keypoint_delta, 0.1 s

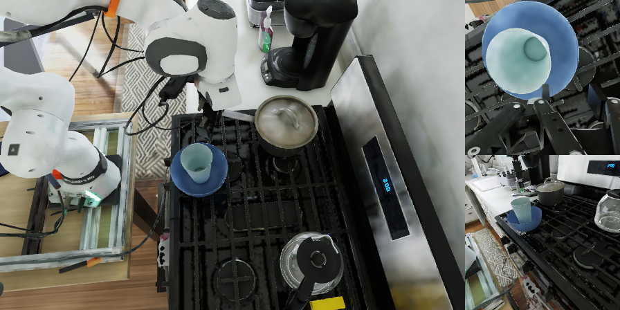R -52 689 423, -7 99 -13, 38 15 91, 45. Camera 905, 0 89 45, 100 0 0

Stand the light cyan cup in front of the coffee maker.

R483506495505500496505499506
